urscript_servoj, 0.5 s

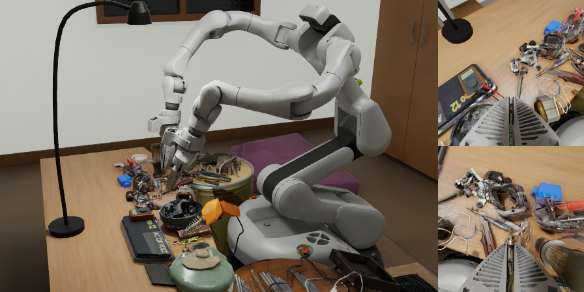R joints 60 -21 -149 -76 147 -40 -14, 578 -173 82, 16 5 -99, 29 -96 0, 11. L joints -14 38 66 -86 -72 70 3, 627 96 113, 32 -27 -91, -65 -76 0, 5. Camera 1014 1693 864, -32 -88 -34, -94 34 0
servoj([1.0509, -0.3595, -2.5931, -1.3223, 2.5728, -0.6903, -0.2377]) # right
rq_move(232) # right
servoj([-0.2529, 0.6715, 1.1585, -1.4934, -1.2570, 1.2211, 0.0482]) # left
rq_move(243) # left

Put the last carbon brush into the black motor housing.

rq_move(229) # right
servoj([-0.2313, 0.8694, 1.2035, -1.6918, -1.3796, 1.1661, 0.1167]) # left
rq_move(249) # left
